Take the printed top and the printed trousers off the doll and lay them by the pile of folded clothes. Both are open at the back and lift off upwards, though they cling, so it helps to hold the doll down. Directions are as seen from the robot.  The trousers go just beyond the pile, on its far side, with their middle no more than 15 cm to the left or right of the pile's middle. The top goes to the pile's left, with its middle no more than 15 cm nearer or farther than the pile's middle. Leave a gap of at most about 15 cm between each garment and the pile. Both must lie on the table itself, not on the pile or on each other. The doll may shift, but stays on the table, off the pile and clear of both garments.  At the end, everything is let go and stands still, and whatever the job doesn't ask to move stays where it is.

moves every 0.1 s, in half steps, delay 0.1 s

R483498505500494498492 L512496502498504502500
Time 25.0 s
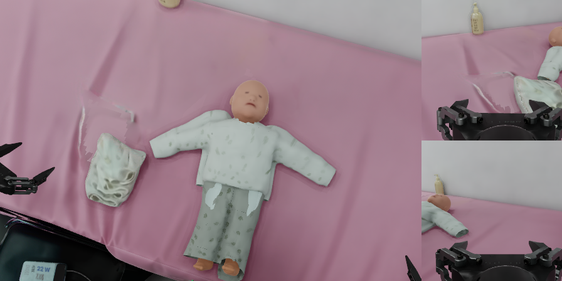C569 R617704269481529594598500520104e549684159 L403698321545556570583502444104e401677188

R465494510499488494492 L527490506497506505500
R432490517496478488477e523466454 L552482510495512507500
R408486521493470485481e535452440 L567476513493516509500e439462510
R386488525493462483467 L578470516493520509500e424454520
R381484529495458483476 L581474511492520511500
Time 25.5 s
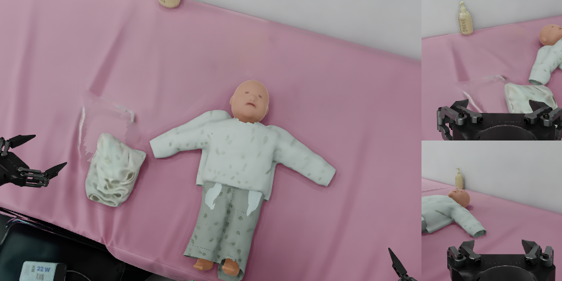C569 R602702273468534589593492536078e554679152 L413694324548561563578504437104e392672192

R377484528495458481465e561458466 L583478515492520511500
R377486526495458481475e575448463 L586478518492520511500
R369496519493458481466 L586488518492522511500e351318567
R374498521493460481477 L584512509486524516500e380330598
R373502519495462485481e570478509 L583518511486524514500
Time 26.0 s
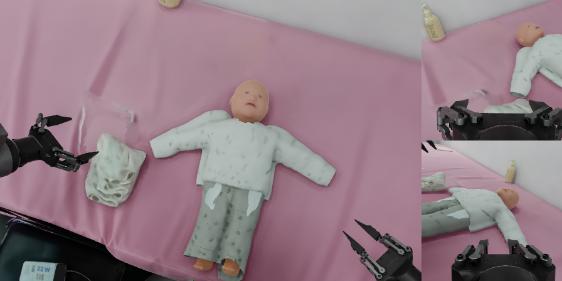C569 R572700279445546570571481568028e568671148 L435688329552570550565505424104e367647207

R375504516497464484491e574480516 L580520515488524514500
R373518506495466485491 L574526520488522514500e469398647
R374516510496466487494 L573528525490520514500e489390654
R376520508496466487493 L571536523490520514500
R378520508498466486500 L567538524490522514500
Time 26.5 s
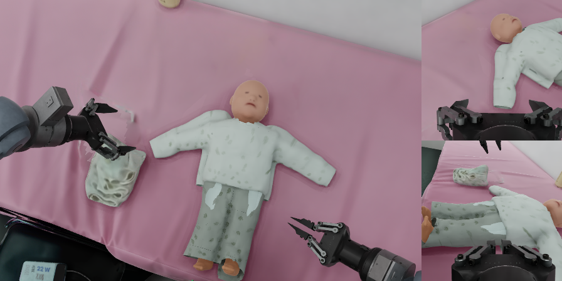C569 R540704283435558548544477587010e583670155 L457694333552580531547504412104e357618243

R391518505498470490500 L558534523490520514500
R408514507498476490500 L550532522492516513500
R436512504499482492495e528516560 L535526517495510509500
R452504502499486496495e522510547 L525516514497508505500e544454560
R480506503499494496500 L511508508e528466534
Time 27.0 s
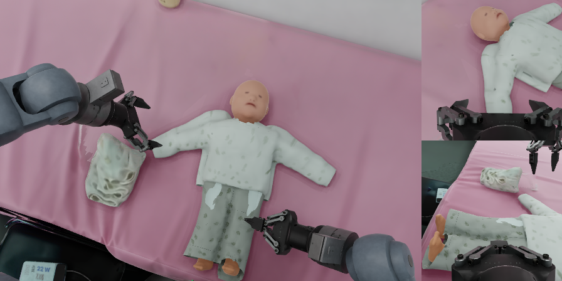C569 R518709284431565532522476595000e592675171 L471701337548586518533501406104e367598273

R494502501 L499502508
hold
hold
hold
R500510500 L509518505497498509500
R500516498 L519536507495498519500
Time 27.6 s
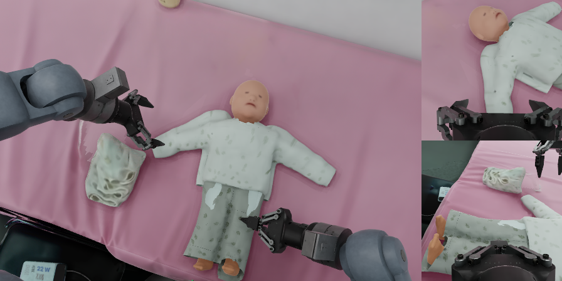C569 R516709284432566531520476595000e594676174 L472702338547587517533501405104e373593279

R500522498 L538556508491500530500
R497524496 L547574513488498536500e650454624
R497524496 L541572514491500532500e649464605
R499522496 L523566517494500525500
R500524498 L512564512496498513500
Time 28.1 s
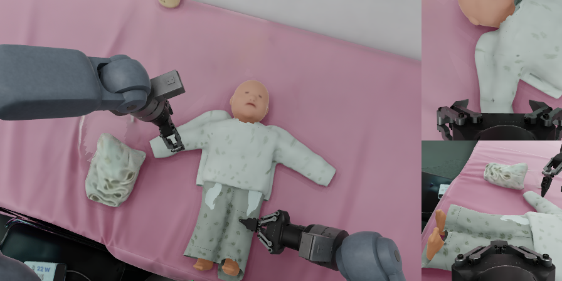C569 R516714284432566531520475595000e593676173 L482718340523597509533501406104e400586302

R500524498 L516560510e562510532
R497522496 L509552507e559500525
R497522496 L503544506
R499514496 L499524504500500502460
R501508496 L498508500500500502460e513500504
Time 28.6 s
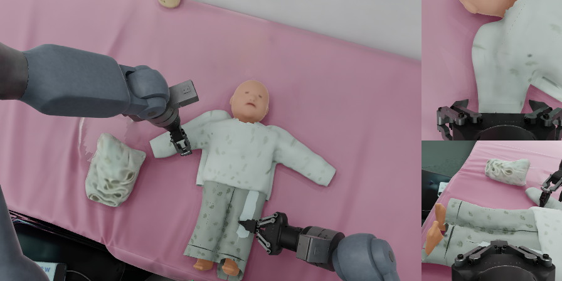C569 R516718284431566532520475595000e592676172 L485731342520598508534501406099e413589309

R502506498 L500500502500500500460
R502506498 L498500502500500500460
R502506498 L496502501500500500460
R500504498 L496502501500500502460
L496500501500500502460
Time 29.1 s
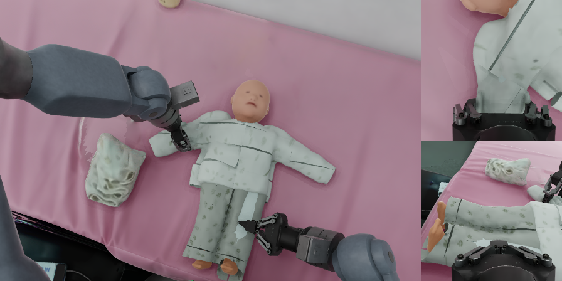C569 R516719283431566531520475595000e592676172 L485731342520598508534501406071e415588310

hold
hold
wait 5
L500488500
L500476500
L504464501e517458491
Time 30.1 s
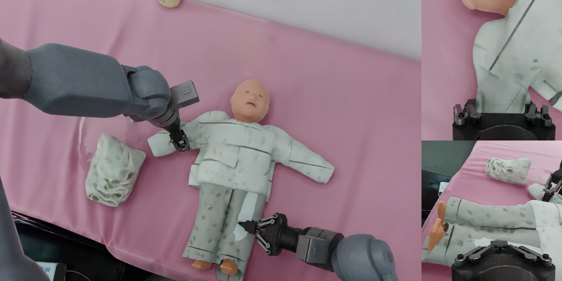C569 R516719283431566531520476595000e592676172 L484730342518598509534502406071e415587309

L510460498497500496490e525450490
L514448498
L512440498
L515434492e514440475
L519430491e524432472
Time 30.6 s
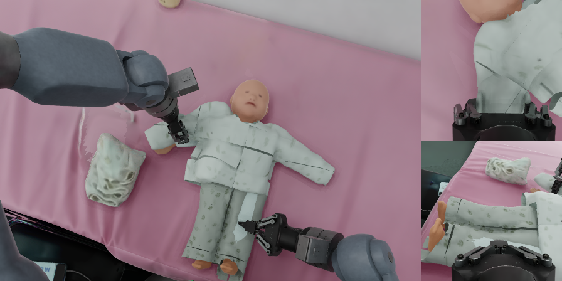C569 R516719283431566531520476595000e592676171 L484718343518598508535501406070e417576305

L525420490
L529412489
L539404490499502496460e525428457
L545402489501504496460e539424451
L545400489502502498469
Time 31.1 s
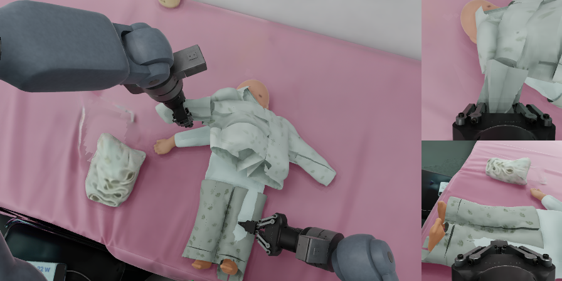C569 R516719283431566531520476595000e592676171 L490697341519598508534501406030e422559296

L546402484500502498473
L556400485501508496473e532442448
L559400486503510491473e537442443
L553398491504514489490
L549398490502516488490
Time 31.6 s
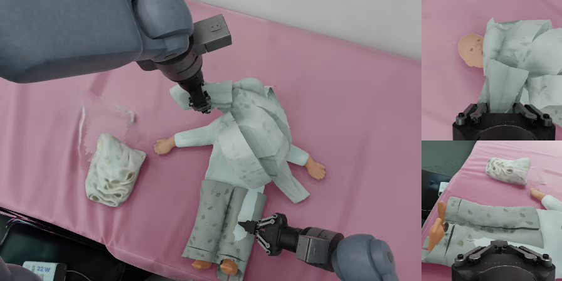C569 R516719283431566531520476595000e592676171 L501672337522597508529501404028e427545283

L537412492505514471490e458476452
L522428498511508454490e412494456
L497446494510506448490
L496450490509508446490
L495454493506506450490
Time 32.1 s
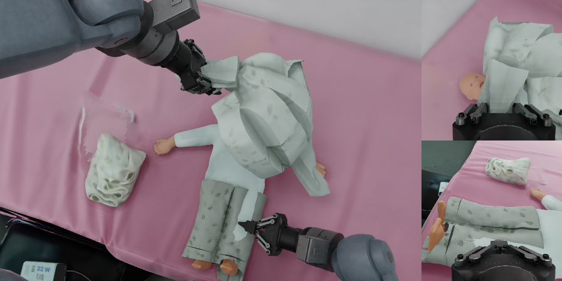C569 R516719283431566531520476595000e592676171 L506652338553584513521502402027e410544273

L497456492506506452490
L499464492504506465490
L499474492502504475490
L505480495502504488490e471526497
L503494493e486514500
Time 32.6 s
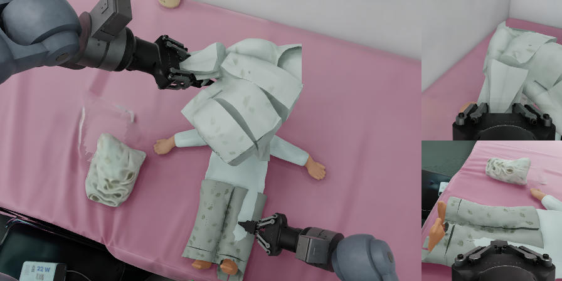C569 R516719283431566531520476595000e592676171 L504644338576563514518501402027e389555269

L509492492
L507494495
L507494495
L507494495
L506494497
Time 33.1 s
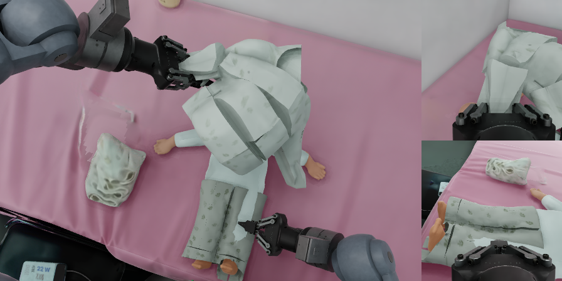C569 R516719283431566531520476595000e592676171 L504643337577562514517500402027e388557269

L504496497
hold
hold
hold
hold
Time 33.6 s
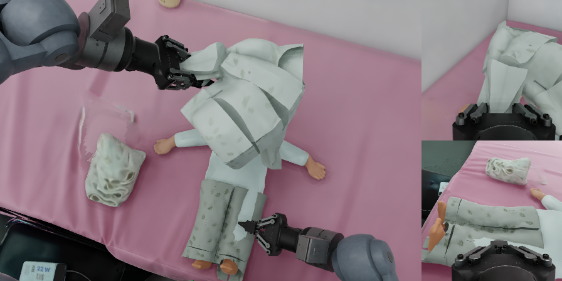C569 R516719283431566531520476595000e592676171 L504643337577562513517500401027e388557269

hold
hold
hold
hold
hold
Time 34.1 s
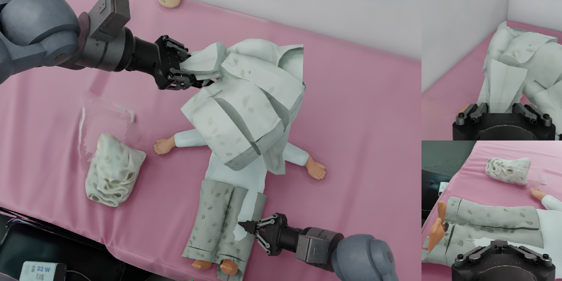C569 R516719283431566531520476595000e592676171 L504643337577562513517500401027e388557269

hold
hold
hold
hold
hold
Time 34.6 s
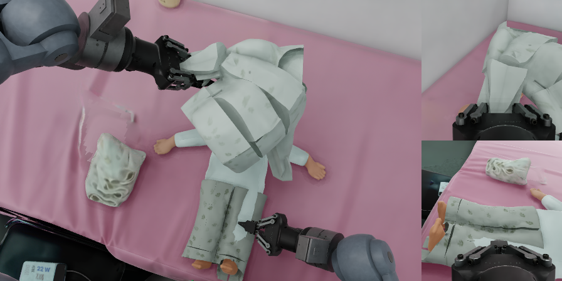C569 R516719283431566531520476595000e592676171 L504643337577562513517500401027e388557269

hold
hold
hold
hold
hold
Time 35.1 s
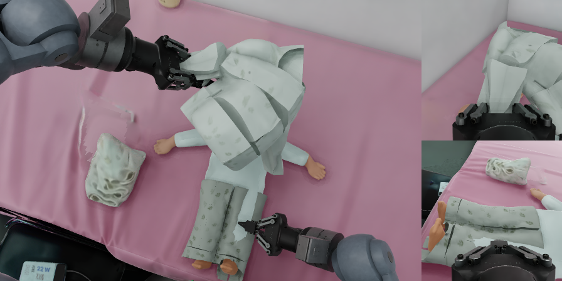C569 R516719283431566531520476595000e592676171 L504643337577562513517500401027e388557269

hold
hold
hold
hold
hold
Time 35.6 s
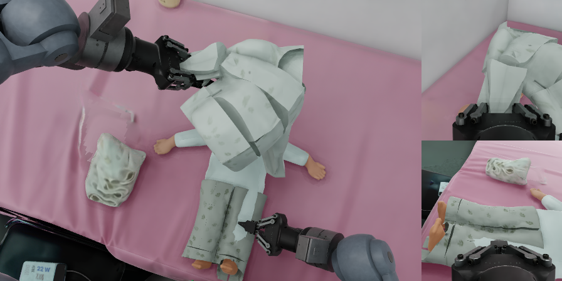C569 R516719283431566531520476595000e592676171 L504643337577562513517500401027e387557269

hold
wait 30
L481502509502490500490
L464506516502482500490
L433512527500468500490
L411514537500456500490
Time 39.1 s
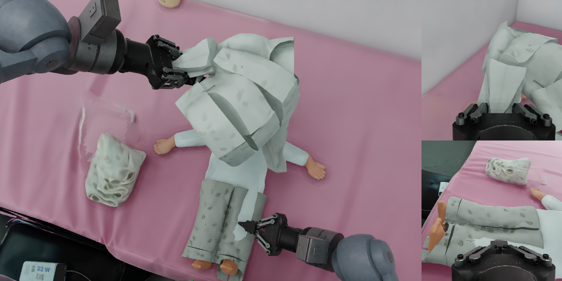C569 R516719283431566531520476595000e592676171 L499643340576561522527501404027e383559265

L395516539500448500490e428552429
L389516540500444500490e430560428
L389516542500444498490
L389516542502444498490
L387522543502444500490
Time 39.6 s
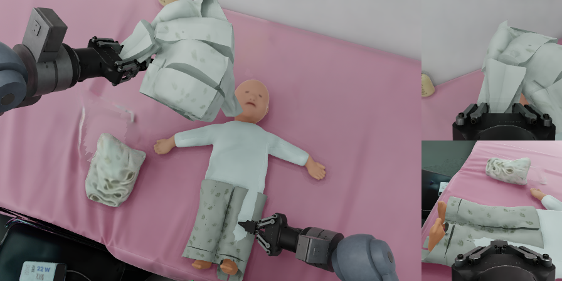C569 R516719283431566531520476595000e592676171 L470647354556561556570501429027e369569250

L389526542500444500490
L390530546500442500490e486528500
L392534548500442500490e483540519
L399542549500446500490
L399546551502450500490
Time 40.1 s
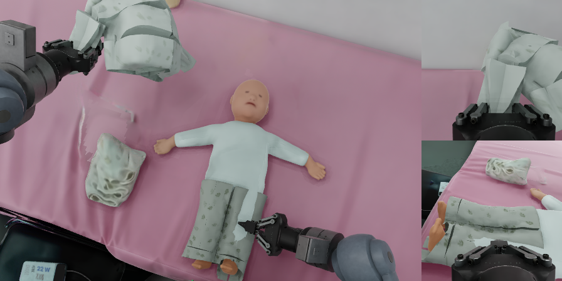C569 R516719283431566531520476595000e592676171 L440654368519560578597502475027e365576248

L397554553500450500490
L397558553500450500490
L402562556500452500490
L401570555498452502490e535510590
L404570558500452502490e546508598
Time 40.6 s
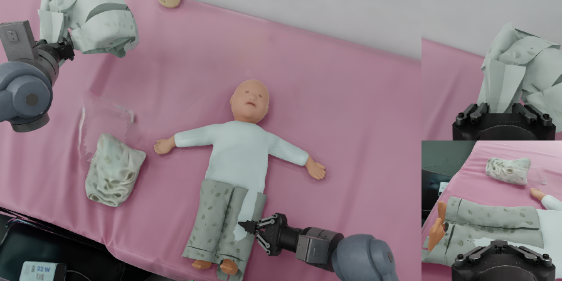C569 R516719283431566531520476595000e592676171 L414667383483559579598500520027e368582264

L404572558500450502490
L404572544500446502490
L408572533500444502490
L423576490498458500490
L438572453496472499490
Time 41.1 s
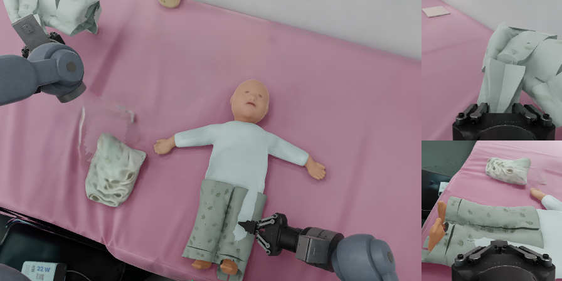C569 R516719283431566531520476595000e592676171 L390686392450559564578499562027e381586286

L461570409493480497490e466542479
L484558389493488497490e456540465
L501556380491492493490
L503550382491494493490
L500544387490498491490
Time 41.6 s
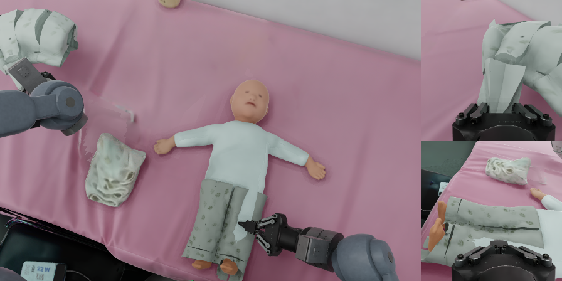C569 R516719283431566531520476595000e592676171 L382701369443563552568500574027e374595281

L500542389488500488490e438544415
L500540391486500486490e435558399
L503540392488500486490
L503534408488502488490
L503534418488500488490
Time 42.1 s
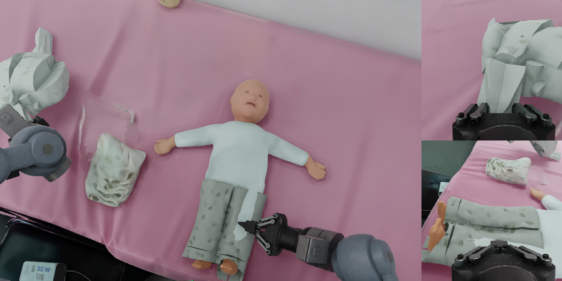C569 R516719283431566531520476595000e592676171 L381712341450574545567501574027e360607257

L504528437490500487490
L503528441490500487490
L500524447490500487490
L499530443486500486490e503526433
L499526456488500488490e502510453
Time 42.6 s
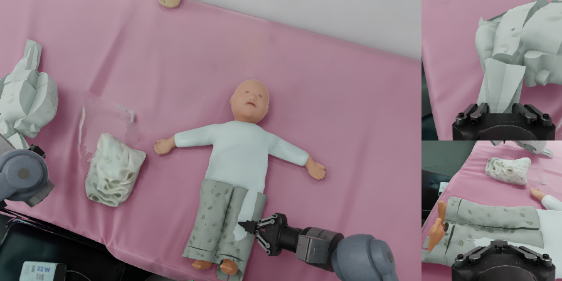C569 R516719283431566531520476595000e592676171 L381720325459584537567501574027e356626231

L496522464490500489490
L496514478493500495490
L497504494
hold
hold
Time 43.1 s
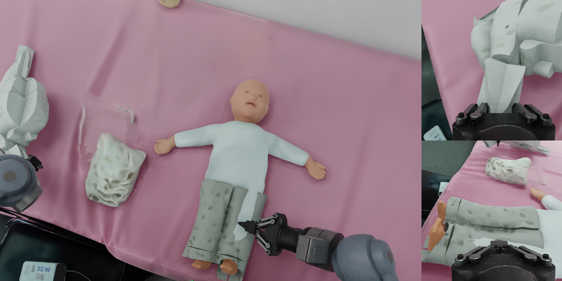C569 R516719283431566531520476595000e592676171 L381723319464588532567501574027e357628224

hold
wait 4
L498500500500500500540
L498500500500500500540
L500500500500500500540
L500500500500500500531
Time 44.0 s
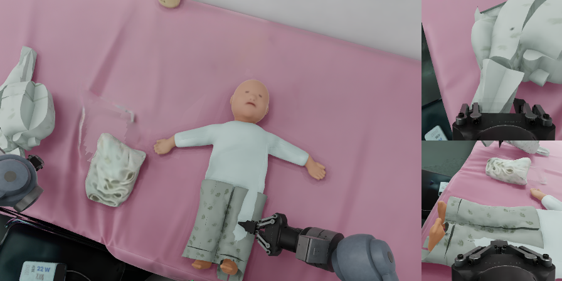C569 R516719283431566531520476595000e592676171 L381724319464588531567501574058e357628224

L500500500500500500517
L500500500500500500508
hold
hold
hold
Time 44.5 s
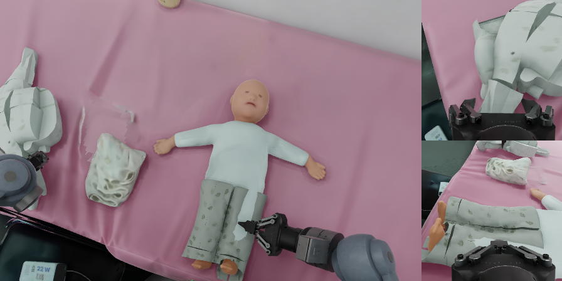C569 R516719283431566531520476595000e592676171 L381724319464588531567501574081e357628224

hold
L505488495
L511474490
L521454482
L527440477
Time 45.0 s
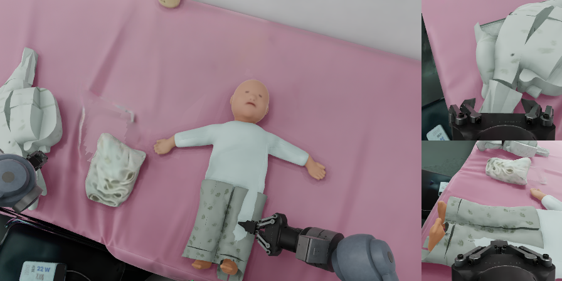C569 R516719283431566531520476595000e592676171 L381720318463588531567502574081e357628222

L531438479e500490478
L529440479e498482486
L522454484
L516468489
L509486492
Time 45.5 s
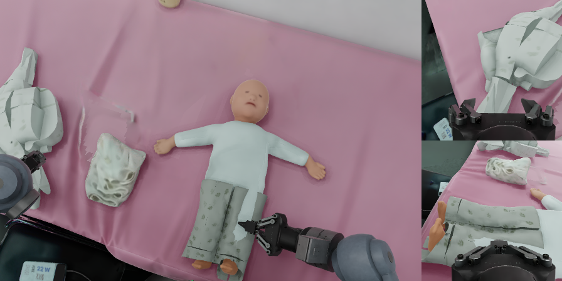C569 R516719283431566531520476595000e592676171 L387706313464588531567502574081e357627218

L504494497e498486498
Le498486500
hold
hold
hold
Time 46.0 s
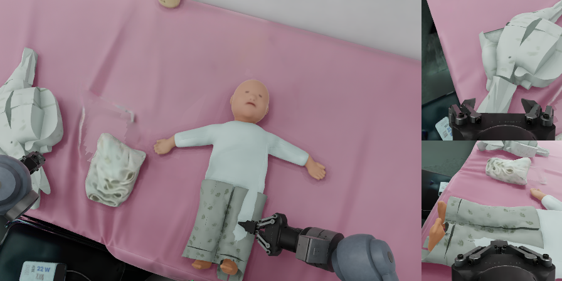C569 R516719283431566531520476595000e592676171 L388705312464588531567502574081e357626217

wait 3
L504484499500512500500
L506468499498524498500
L514444498494544499500
L518426501492562501500e514482435
L531440503499570504500e515466433
L539462502504574510500
